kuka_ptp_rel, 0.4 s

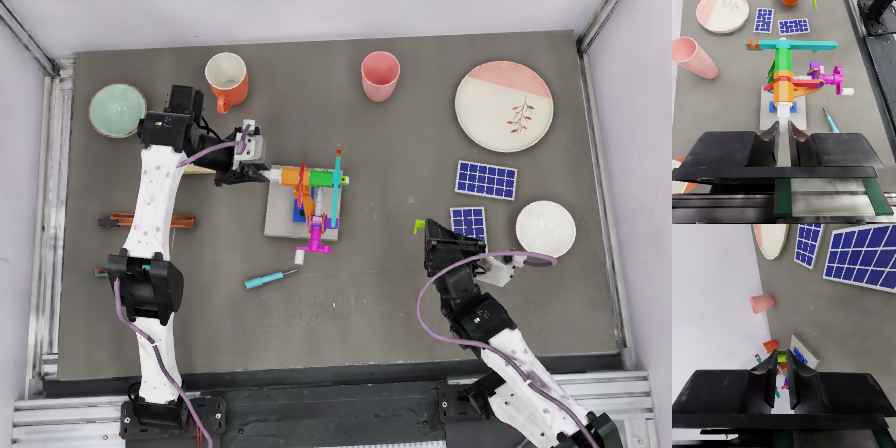R joints 29 56 35 -16 31 110, 310 -202 167, 83 -11 -55, -54 5 -84, 12. L joints -9 131 131 -85 59 84, 426 106 185, -11 -85 -51, -99 12 2, 13. Camera -14 -11 1441, 26 -1 -97, -5 -100 0

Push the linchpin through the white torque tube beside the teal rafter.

R: PTP_REL {A1 6.57, A2 6.12, A3 -1.73, A4 19.37, A5 8.41, A6 -5.12}
R: GRIP(0.0)
L: GRIP(0.0)
